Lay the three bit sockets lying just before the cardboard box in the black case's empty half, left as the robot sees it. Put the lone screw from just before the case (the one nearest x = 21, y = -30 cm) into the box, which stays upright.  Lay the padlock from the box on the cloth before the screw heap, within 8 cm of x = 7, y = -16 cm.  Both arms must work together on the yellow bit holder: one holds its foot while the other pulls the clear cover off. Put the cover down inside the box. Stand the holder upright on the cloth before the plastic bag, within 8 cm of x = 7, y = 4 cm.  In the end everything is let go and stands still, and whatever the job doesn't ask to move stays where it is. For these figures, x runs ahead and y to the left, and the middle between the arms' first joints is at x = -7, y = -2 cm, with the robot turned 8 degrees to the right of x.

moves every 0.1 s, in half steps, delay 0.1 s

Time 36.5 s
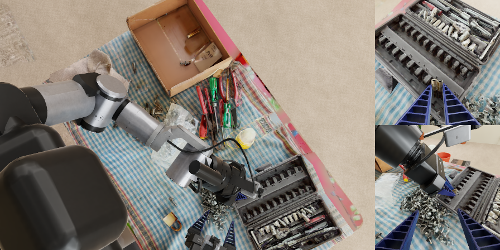C578 R520795246538537585591500459071e465725142 L541810261562573472459500409021e444740313

L499504502500500500510e508490510
L499504502
L496504502
L497504501
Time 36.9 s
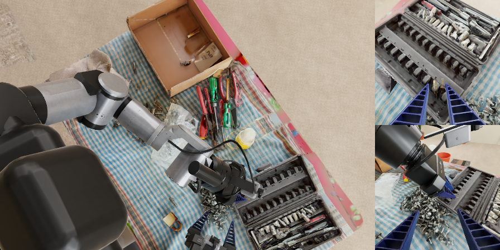C578 R520795246538537585591500459071e465725142 L541810261562573472459500409031e445739314

hold
hold
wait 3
L490472505499502502534
L480444509501506503534
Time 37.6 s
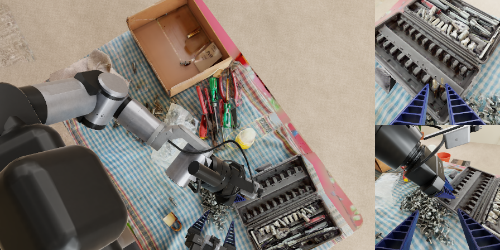C578 R520795246538537585591500459071e465725142 L540810262561574472459500409037e445739315

L488446504500506500522
L488442500501506498505
L481436508503508502500
L485430505502508501500
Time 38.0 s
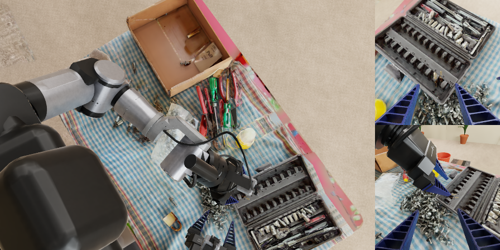C578 R520795246538537585591500459071e465725142 L536800264559575470455500411065e444736322

L486432512502508501500
L483432520502508501500
L488436523503508499500
R510504527 L490448532502510501500
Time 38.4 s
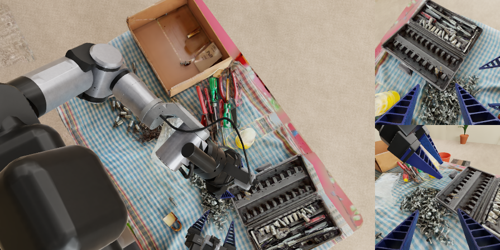C578 R520795246538537585591500459071e465726142 L532788267555577468451500413065e444730330

R517508552 L494454545502510501500
R523504567 L502466559502506501500
R523506567 L503478558502506501500
R523506567 L505488561502506501500
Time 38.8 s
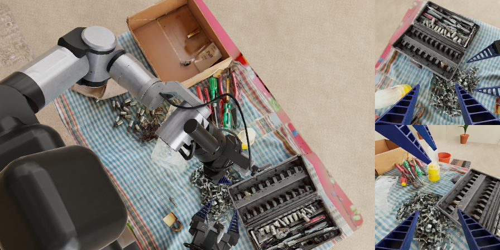C578 R523796256538537584591499459071e469731147 L530780276552578466445500417065e443724338

R523506567 L507490562502506501500
R521506566 L507492562503504502500
R521506566 L507492562503504502500
R521508566 L507494562502506501500
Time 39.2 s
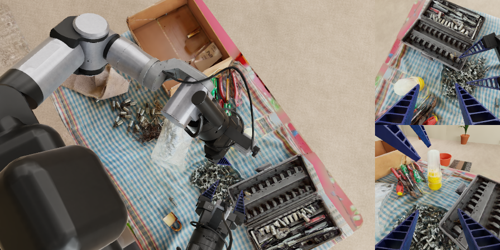C578 R528798269538537584591500459071e476738156 L531779288548580464441500419065e440720343

R524508566 L509494563502504501500
R514504539 L507494539
R512502535 L508498533502502501500
R512506538 L508504533
